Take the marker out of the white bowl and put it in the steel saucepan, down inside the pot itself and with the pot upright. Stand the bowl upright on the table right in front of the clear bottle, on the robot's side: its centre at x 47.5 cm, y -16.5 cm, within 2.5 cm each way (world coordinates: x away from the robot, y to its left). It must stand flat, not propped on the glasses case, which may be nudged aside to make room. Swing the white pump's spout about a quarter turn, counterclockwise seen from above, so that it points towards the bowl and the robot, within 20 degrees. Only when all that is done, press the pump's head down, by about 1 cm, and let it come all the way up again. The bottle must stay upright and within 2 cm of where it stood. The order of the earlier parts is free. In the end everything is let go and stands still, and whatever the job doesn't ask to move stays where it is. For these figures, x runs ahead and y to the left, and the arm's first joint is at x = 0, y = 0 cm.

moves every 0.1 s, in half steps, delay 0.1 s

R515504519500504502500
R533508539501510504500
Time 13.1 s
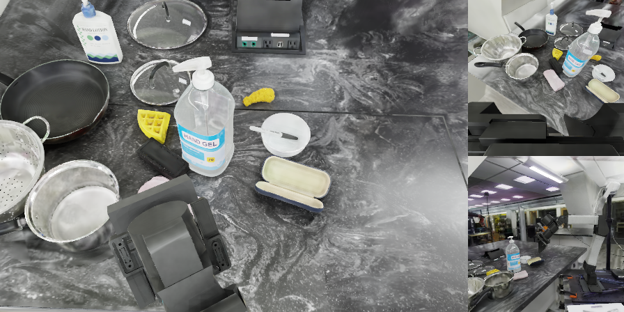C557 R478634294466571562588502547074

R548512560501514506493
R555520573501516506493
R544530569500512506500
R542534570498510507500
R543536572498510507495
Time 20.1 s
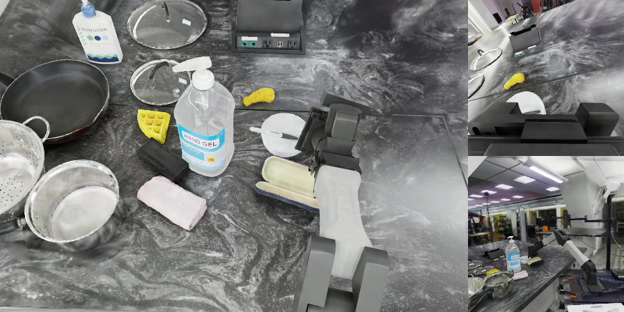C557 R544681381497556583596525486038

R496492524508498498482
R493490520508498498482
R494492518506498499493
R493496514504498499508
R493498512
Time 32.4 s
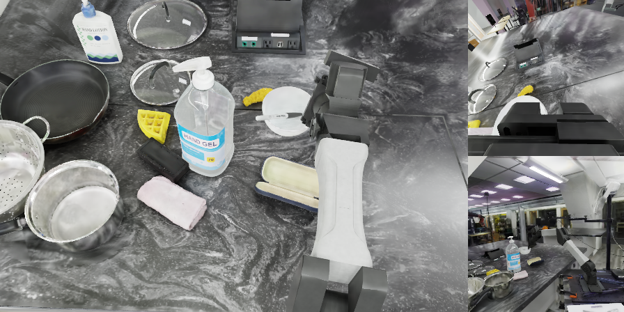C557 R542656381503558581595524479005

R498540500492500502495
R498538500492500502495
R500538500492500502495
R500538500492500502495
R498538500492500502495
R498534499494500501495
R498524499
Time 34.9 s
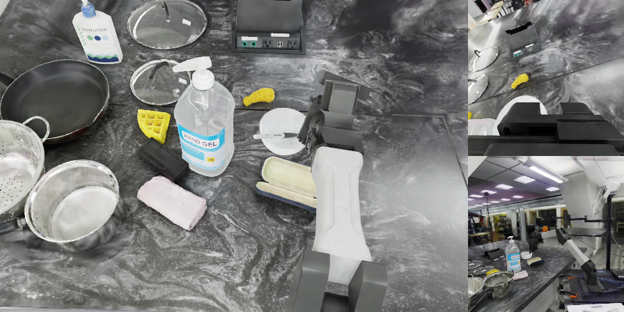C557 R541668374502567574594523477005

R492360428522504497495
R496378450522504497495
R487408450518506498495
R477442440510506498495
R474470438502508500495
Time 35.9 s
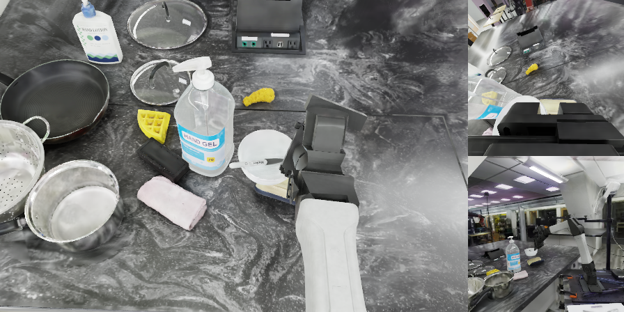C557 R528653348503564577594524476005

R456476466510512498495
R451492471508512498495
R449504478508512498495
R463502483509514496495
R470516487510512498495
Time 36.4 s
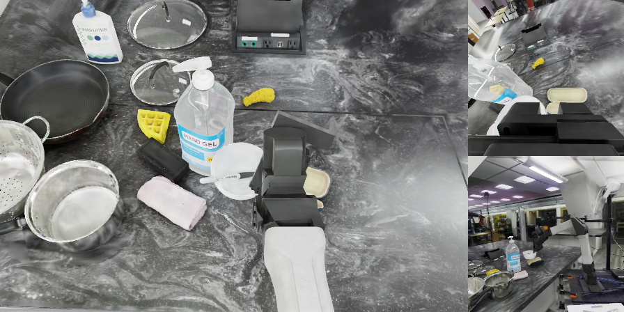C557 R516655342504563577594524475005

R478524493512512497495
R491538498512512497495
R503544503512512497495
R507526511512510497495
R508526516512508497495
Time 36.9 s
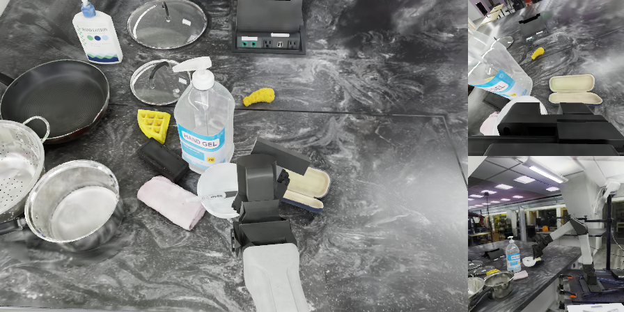C557 R510667337506564576593523473005

R507532519510506498495
R506544515508506498495
R506554509501506498495
R507550504500506498495
R508538506501506498495
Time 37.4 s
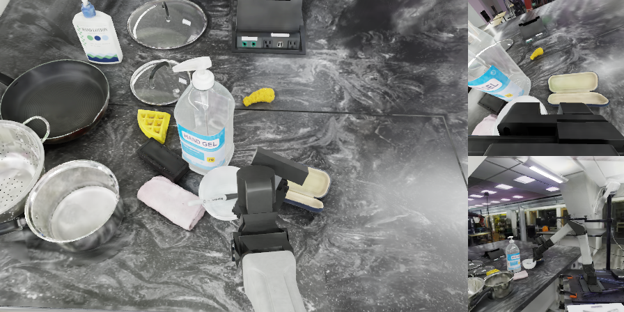C557 R510673339507561579593525473005

R506528509503506497495
R506520509503506497495
R506524507501506498495
R507528504
R507530502497504497495
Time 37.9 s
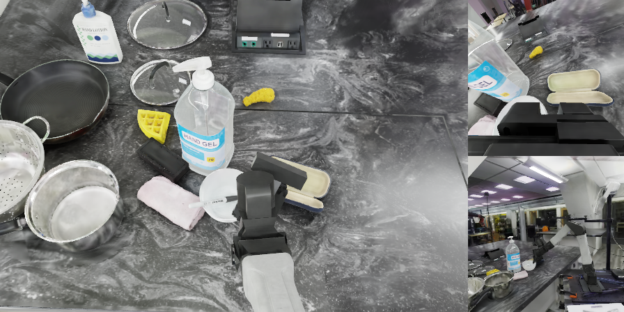C557 R510676339507559580593526473005

R506532500497504497495
R506530500497504497495
R506524500497504497495
R506520500497504497495
R506518500497504497495
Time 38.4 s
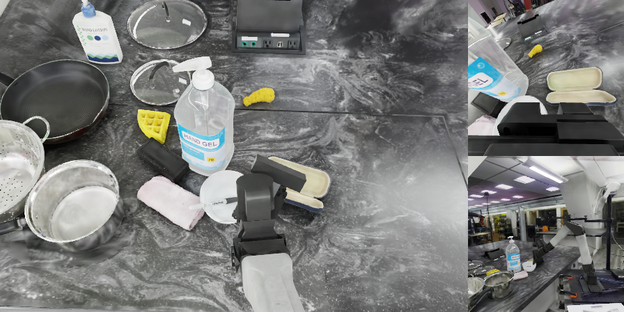C557 R510678339507559580593526473005

R506518500497504497495
R506518500497504497495
R506516499497504497495
R503512497
R501508498
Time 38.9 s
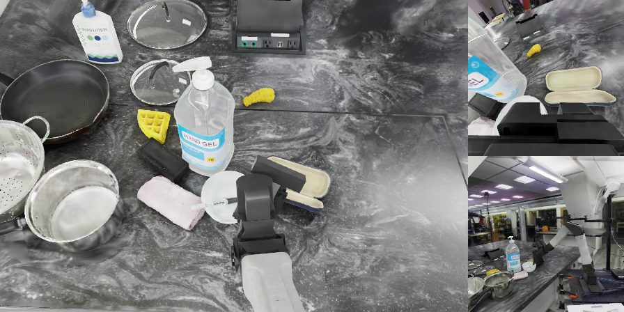C557 R511680340509560580593525472005

R500504498
hold
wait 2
R500502498500500500521
R500502498500500500521
R500502498500500500519
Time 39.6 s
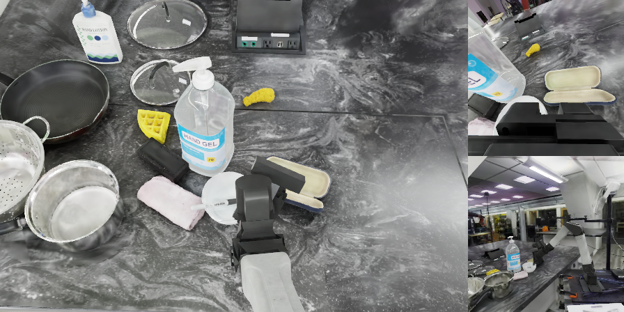C557 R511680340509559580593525471017

R502508491
R503514487491498498500
R503514487491498498500
R503514487491500498500
R502502485491498498500
R502490485491498498500
R501464481493496498500
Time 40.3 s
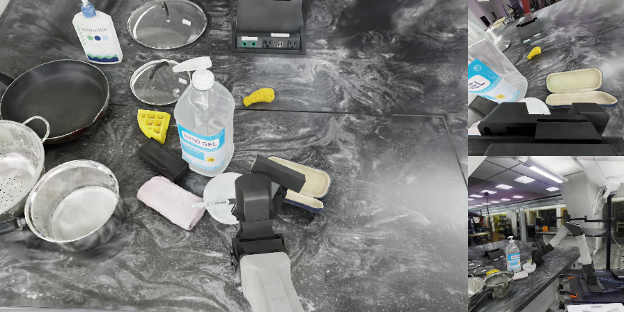C557 R510679341509558581592525471026

R500434484495494497500
R499402486499486496500
R494378491505478495500
R491384496504466493500
R492406492501458489500
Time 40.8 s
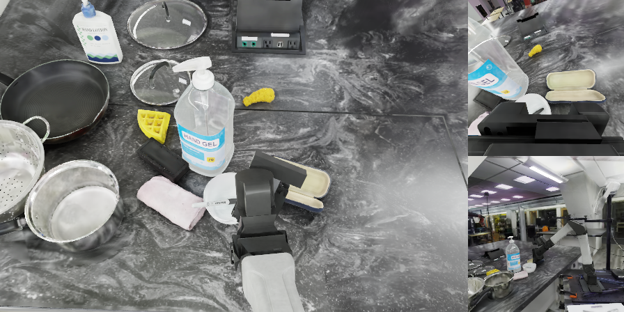C557 R510671337507562578594522475026

R496440491497450486500
R497464488492446485500
R495470489494442485500
R490466494499440486500
R489466499500438485505
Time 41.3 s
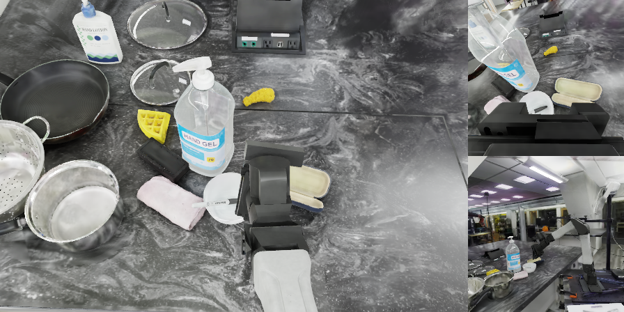C557 R509665335490564576599515501026

R489470499500438485505
R492474500502438483500
R492484500500438484500
R493496496498438484500
R492498494498438484500
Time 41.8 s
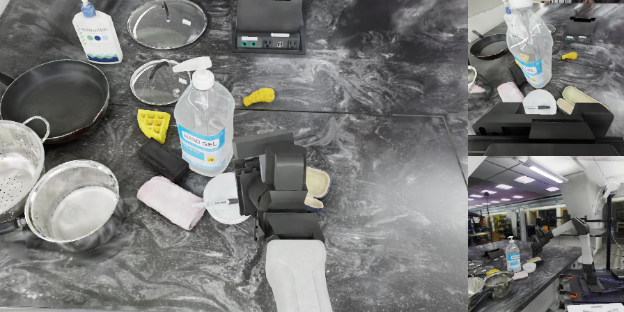C557 R507661335471565570594506534031

R494496493499438486500
R494492493500438485500
R495492495502438485500
R494494493503438487500
R494498493503438487500
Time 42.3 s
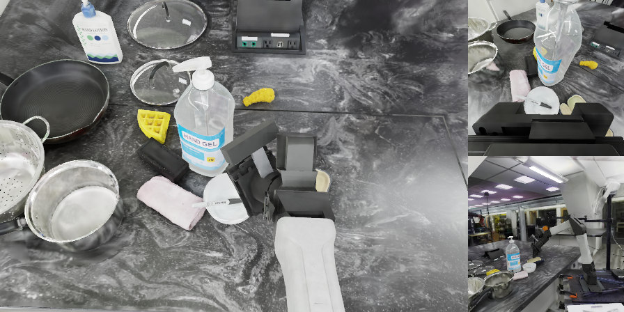C557 R506661334455569557576497564031

R496502493503438489500
R498506490505438488500
R498508490505438488500
R498508490506438490500
R498506492508440492500
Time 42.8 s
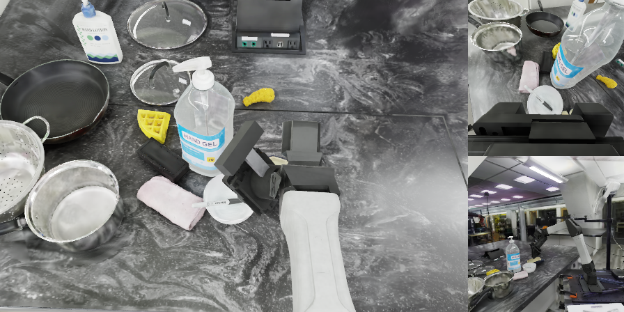C557 R506662334444572540548490587031

R498506492508440492500
R500506492508440492500
R499506494509440494500
R500508492509440494500
R501508487507446496500
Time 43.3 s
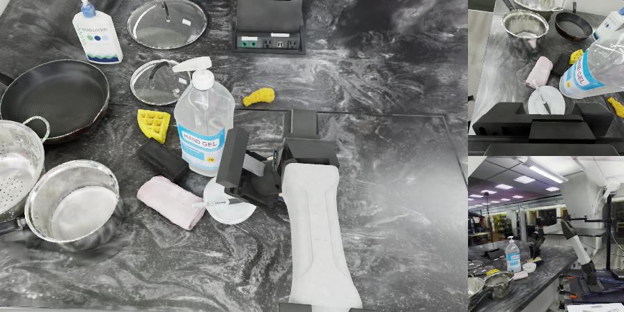C557 R505665335438575523514482597031

R500506485508450498500
R501502487506460500500
R504498491504470501500
R505494495503482503500
R505494497503490503500
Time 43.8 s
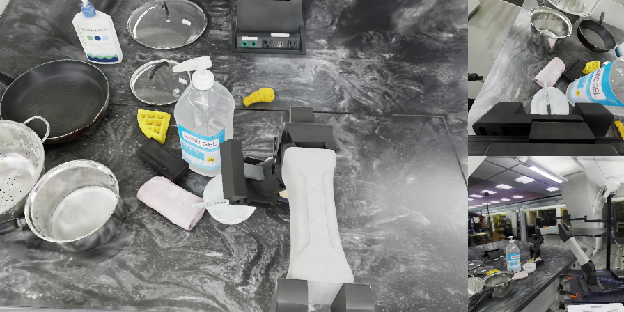C557 R505667334436577509489479597031

R506494499501496504500
R507494502
R507494502
R505494505
R503496503
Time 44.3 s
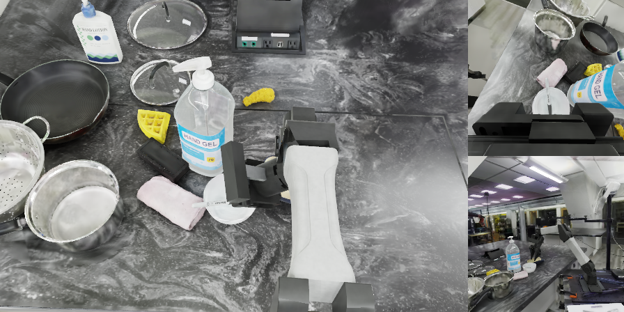C557 R505666333436576507485479597031

hold
hold
hold
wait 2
R489514507504494501500
R480528511509490502500
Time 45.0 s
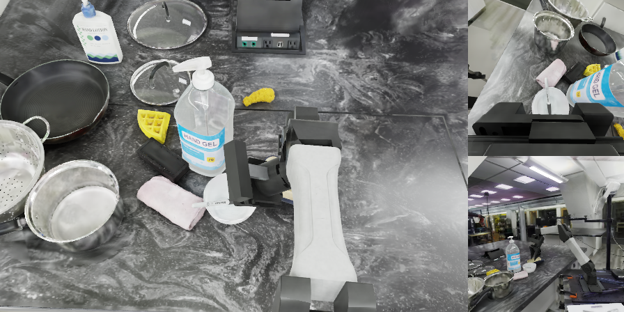C557 R505666333435575507485478596031

R463548517511488503500
R448566521513486503500
R437572522511488501500
R434566523513490501500
R446550522511494501500
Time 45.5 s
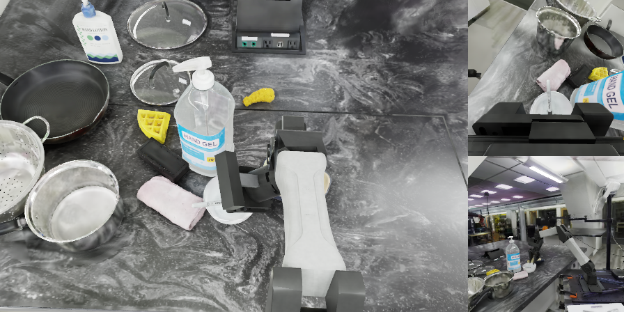C557 R500674334433574505480476595031

R462538520508500500500
R476524518508502500500
R483520515506504500500
R489518507502502500490
R491514506502502500490
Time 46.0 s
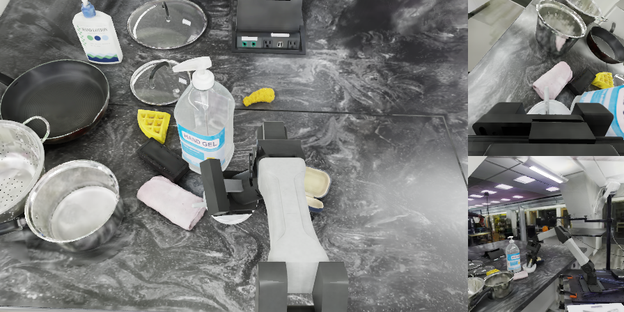C557 R494679336433574506478472594027

R491512504
R491512504
R490512502
R492512502
R492512500
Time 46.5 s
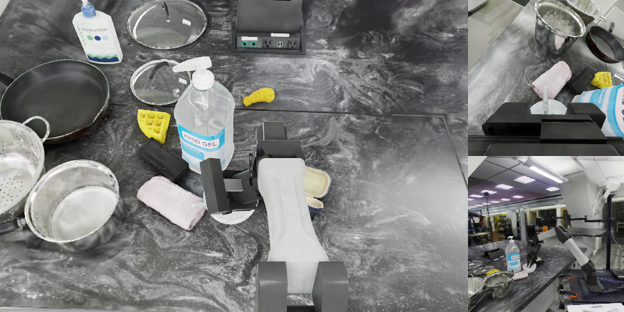C557 R494679337433574507479472594021

R493508498
R496502501500500500479
R500500502502500500479
R502498501500500500491
R504498499500500500492
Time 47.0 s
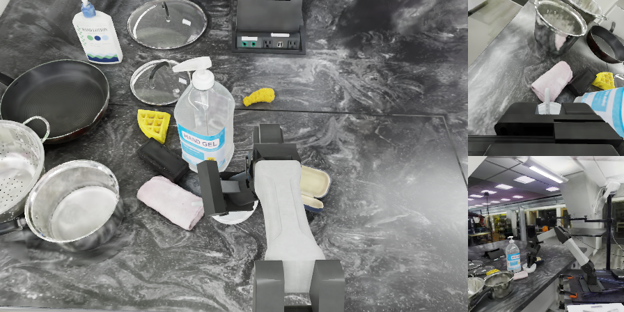C557 R493681337433574507479472594008

R504498499500500500492
hold
R502484500
R501472498
R501442498
R500414498
R493380498504500501492
R487366489504500501492
R480370476502500501492
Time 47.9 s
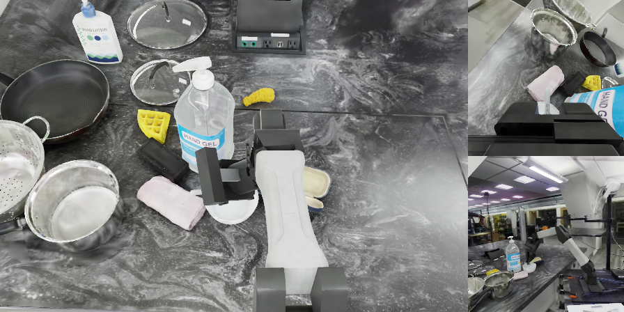C557 R493671340433573510479468592008

R472368472503500503492
R472388470
R478404468502500501492
R488430470
R497448472
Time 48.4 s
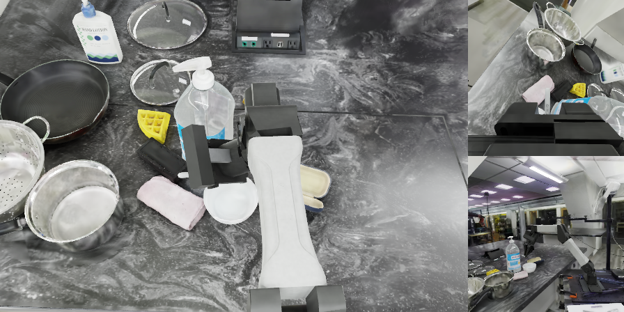C557 R488656340432572511479466591008

R500450477
R500448482
R500448484
R500448485506500500492
R499452488507500502492
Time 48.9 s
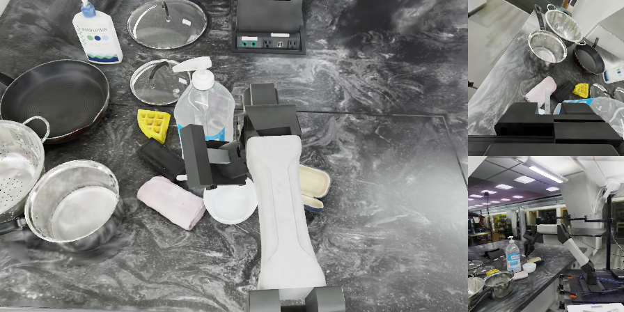C557 R488655338432573510479468592008

R500460490506500500492
R500478494
hold
R498512500
R498516500
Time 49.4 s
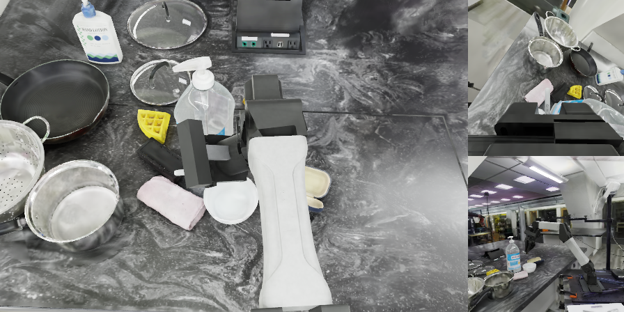C557 R488647337432572513479464591008

R499516502
R499514502
R499514502
R499514502
R499514502
R500514502
R500514502
R480512501495510503492
R459510500491518504492
R433498502491528506492
R416464511502536508492
R439444519512534505492
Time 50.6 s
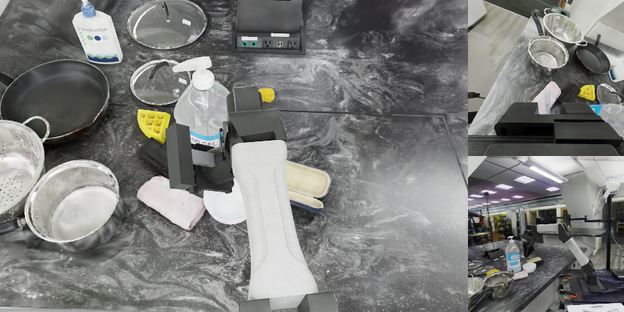C557 R480656333432573507486477596008

R442432525514538507492
R440434532513544509492
R452448529510542508492
R440454525506544509492
R432452523504546509492
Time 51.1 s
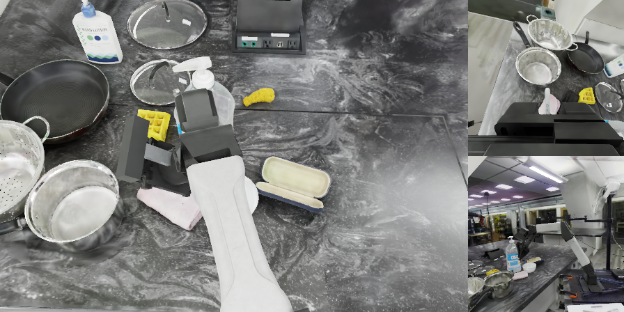C557 R465653333432571517505481598008

R442450523507542511492
R437446522507544513492
R437446522507548513492
R446444522507544513492
R439444521508546515492
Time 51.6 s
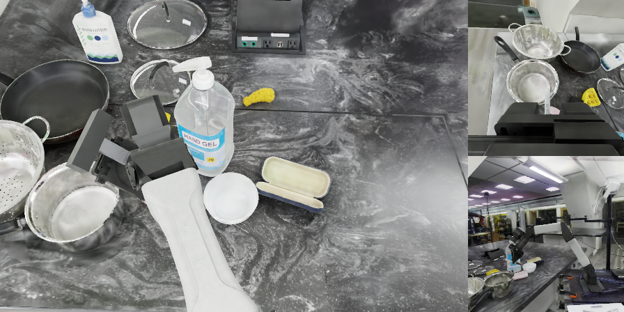C557 R450653332435571527526487596008

R434446523506548515492
R443448527508544515492
R433448529508544516492
R428454534506548517492
R437468536504544516492
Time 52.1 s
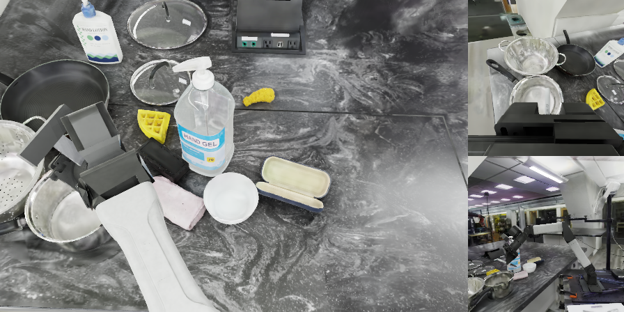C557 R437649330437569537543492590008

R436486533501542514492
R439498530499544513492
R450512531498540509492
R460524529497534505492
R482542525496524499492
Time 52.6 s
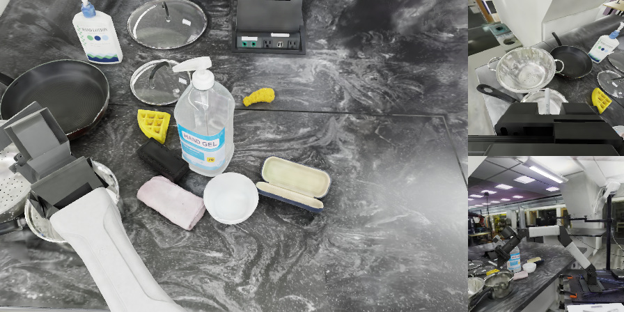C557 R422649331443567547563498578008

R498554525495518495492
R508564523494512491492
R510570522491510490492
R509578518488508486492
R509578518488506486492
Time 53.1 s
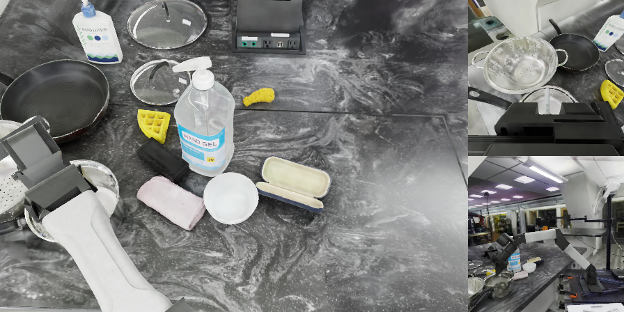C557 R419661331449573546567501574008

R512558516491506488492
R515542511493506489492
R514528513496506491492
R512522516498506492492
R510524516498506492492
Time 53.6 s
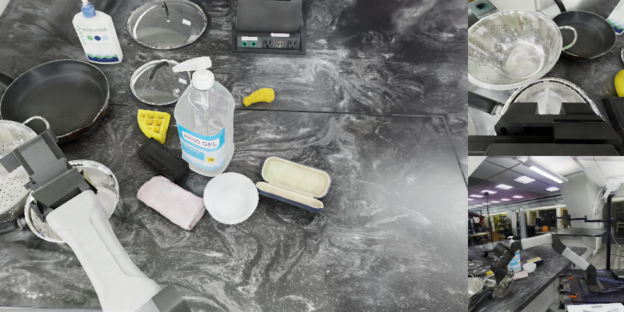C557 R419673332453579540567502574008

R513522511498506492492
R513520511499504494492
R513518511499504494492
R511518512500504494492
R513524511499504494492
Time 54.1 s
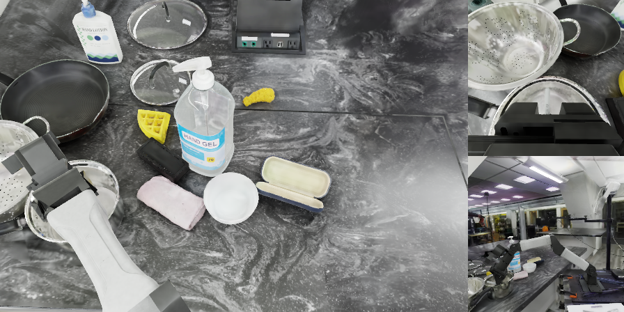C557 R419676332455580539568502574008

R513524511500504494492
R511520512501504496492
R511516512501504496492
R512516514501504496492
R512516514501504496492
R512516514501504496492
R511514512501504496492
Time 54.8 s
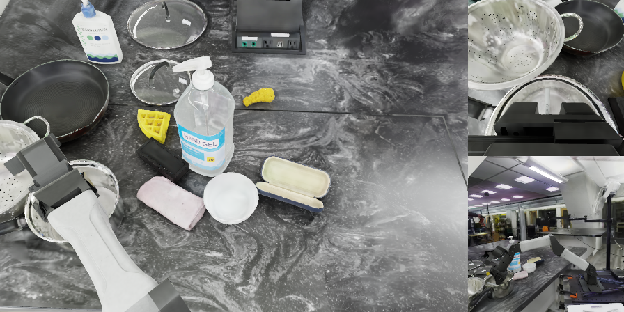C557 R419678332456581538568502574008

R511512512501504496492
R509504512
R507498511
R506490509
R504488507
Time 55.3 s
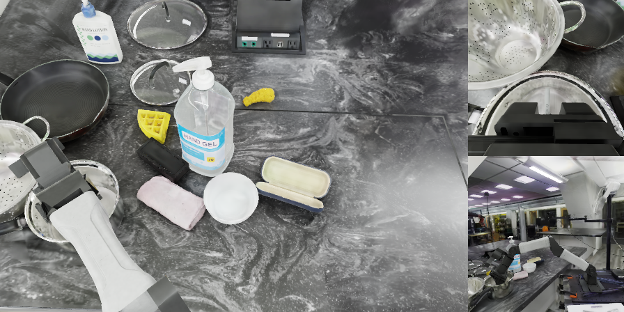C557 R420681332458582538569501573008

R503488503
R500490502
R500494498
R500494498
R499496496
R499496496
R500496498
R500496498
R500496498
R498496499
R498496499
R498496499
R498494499
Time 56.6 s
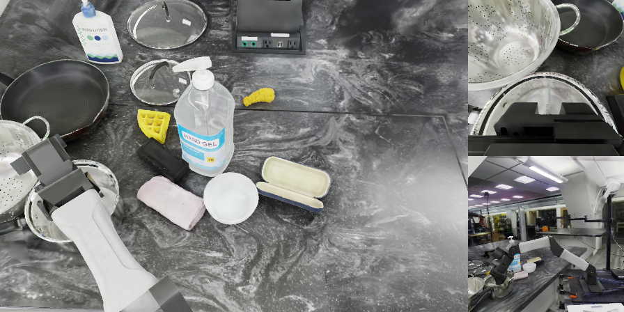C557 R421681333459582539569501572008

R498494499
R498494499502500501516
R498494499502500501516
R498496500502500501515
R498496500
R498496500
R498496500
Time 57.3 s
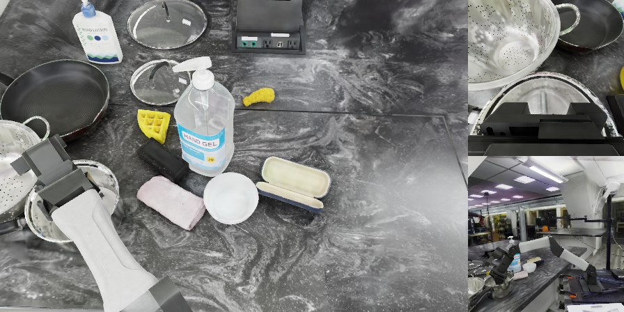C557 R421681333459582539569501572023

R498494500
R495474503505500503500
R493456506506500507500
R493430506511500510500
R493406506516500513500
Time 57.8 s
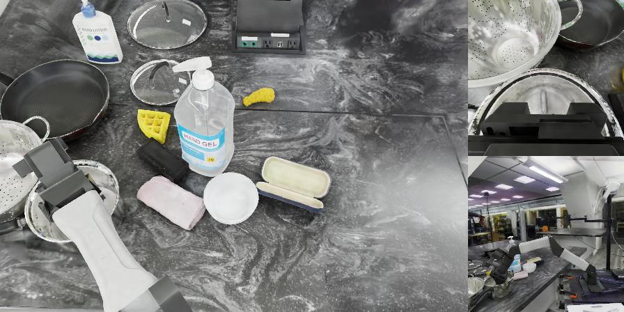C557 R421681332459583538569501572023

R493380506521500517500
R495370505524500521500
R498370507526502522500
R500376508526506522500
R515392511524514521508
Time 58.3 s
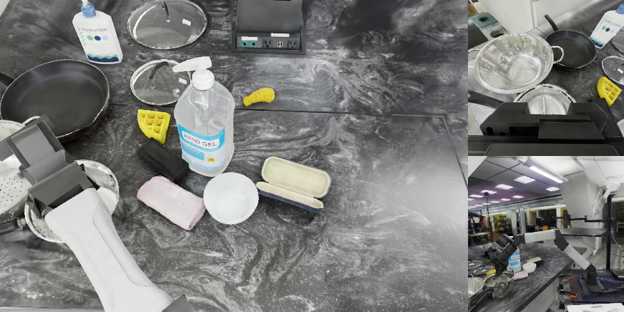C557 R421658333450572549569499572023

R530402511523524519508
R549420515521536517513
R563426519519546518507
R570430526521552517513
R577430528520556516507
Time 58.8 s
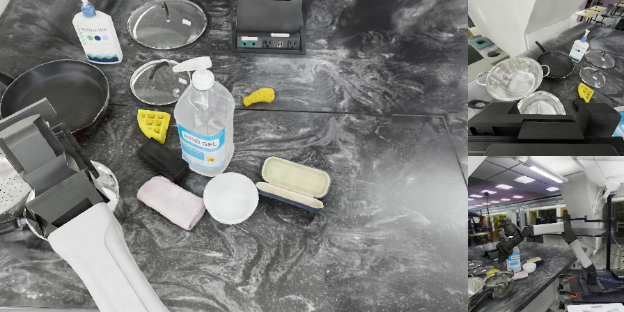C557 R428641332452559565579497561042

R582432531522556515513
R584434531522558515507
R586442532522558513511
R584446532521558511505
R583456537523558509507
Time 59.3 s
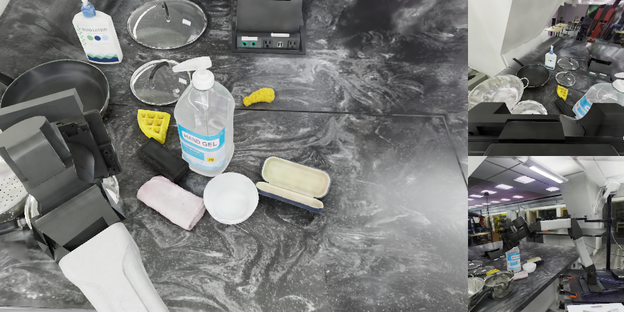C557 R441627335472546584594496534060

R583464537523560509500
R583470537522560507506
R584470539524558504500
R584468539524558504506
R584468539525558502500
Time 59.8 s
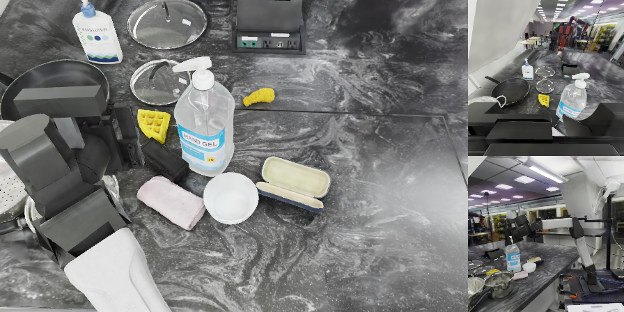C557 R454619341499532595600495502069

R582476546523558500500
R578482555523556500500
R571496569520552499500
R558510576516544496500
R545522573509536494500
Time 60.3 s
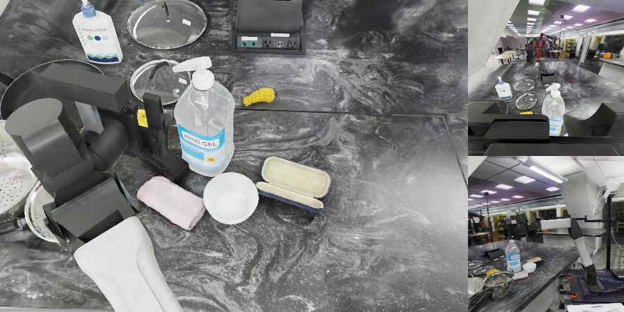C557 R469611348529518594596499471071

R526524553504524493500
R519522545503520495500
R517518541503518495500
R516518546503516497500
R517524545501516496500
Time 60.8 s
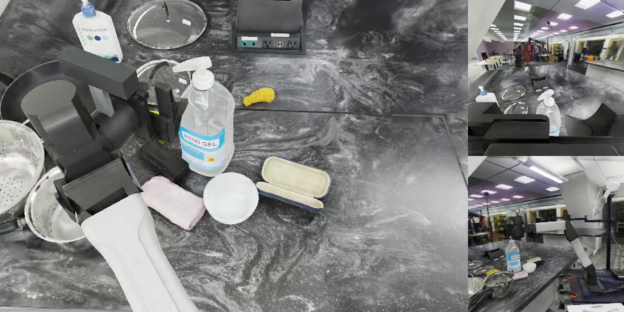C557 R474611355542513590591499458071

R517532541499514494500
R512532538499512494500
R509532537499510494500
R509530537499510494500
R509530537499510496500
